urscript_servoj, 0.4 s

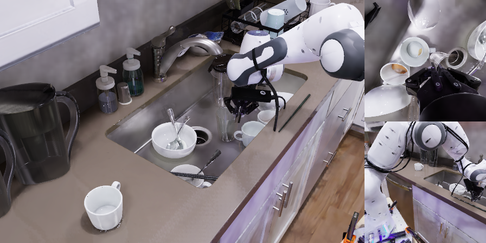R joints -29 39 8 -96 1 136 23, 647 -233 -102, 5 9 -99, 70 71 10, 7. Camera -15 687 768, 56 -54 -62, -69 -72 0
servoj([-0.4991, 0.6761, 0.1457, -1.6712, 0.0183, 2.3771, 0.3980])
rq_move(233)

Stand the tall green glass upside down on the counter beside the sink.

servoj([-0.4966, 0.6753, 0.1424, -1.6622, 0.0180, 2.3698, 0.3980])
rq_move(255)
